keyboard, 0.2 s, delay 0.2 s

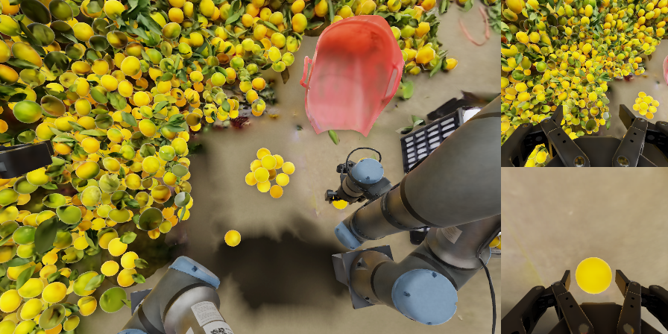R 437 939 70, 15 97 -21, 98 -16 -6, 73. L -303 351 94, -6 87 48, 99 0 13, 88. Camera 958, 8 97 21, 100 -8 0

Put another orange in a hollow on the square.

R> a1 w1 x56
